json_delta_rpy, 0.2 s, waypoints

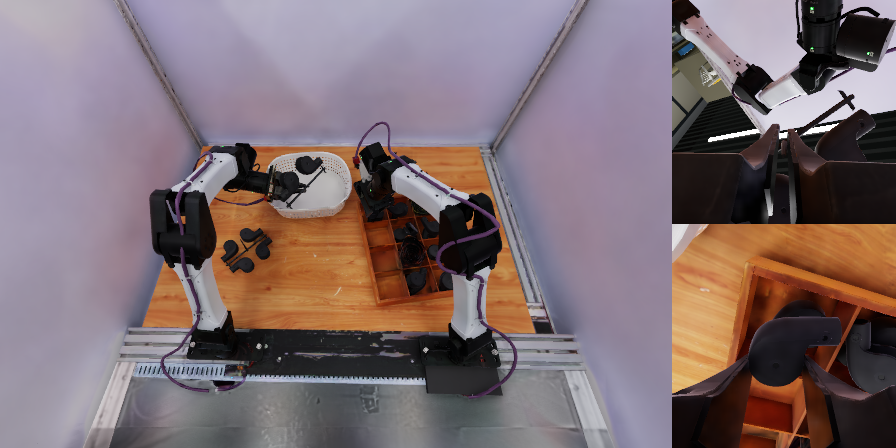R 401 -92 75, 32 17 -93, 44 -90 -1, 40. L 355 109 245, -7 -98 -21, 90 -15 41, 4. Camera -110 -2 853, 51 3 -86, 2 -100 -2

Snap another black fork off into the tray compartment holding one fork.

{"right": {"position": {"x": 1.9, "y": -0.7, "z": -1.1}, "rotation": {"roll": 0.2, "pitch": -0.1, "yaw": 0.2}, "grip": 0.00}, "left": {"position": {"x": 0.0, "y": 0.0, "z": 0.2}, "rotation": {"roll": -0.1, "pitch": 0.0, "yaw": 0.0}, "grip": 0.00}}
